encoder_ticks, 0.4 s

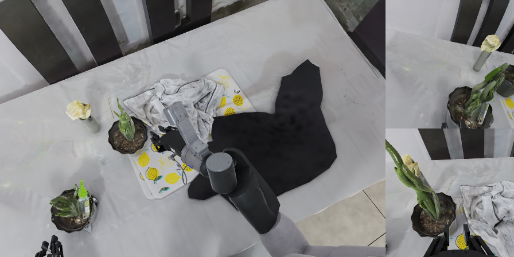R joints 5 -11 -24 -111 22 60 -25, 491 39 156, 76 35 -55, 25 -94 -25, 22. L joints 48 27 -45 -129 -56 44 -14, 334 398 150, 82 -15 -56, 0 -97 26, 23. Camera 194 68 973, 31 -14 -94, -42 -91 0
2105,1925,1775,784,2293,2729,1766,22,2597,2358,1531,577,1408,2553,1891,23

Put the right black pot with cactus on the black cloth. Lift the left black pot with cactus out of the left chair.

2181,1942,1759,940,2334,2624,1767,22,2493,2402,1662,662,1437,2518,1947,22
